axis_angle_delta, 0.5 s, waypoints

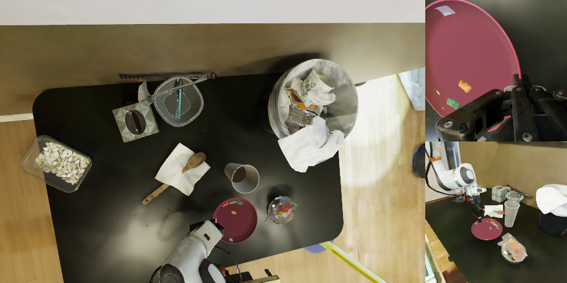R 398 -25 64, -5 -46 -89, 2 89 -46, 4. Camera 760 121 840, -6 -20 -98, -5 -98 21

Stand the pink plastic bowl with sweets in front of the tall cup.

position: 2.1 -0.7 -4.8; rotation: -0.22 -0.55 -0.81 3.8; gripper: 0.0
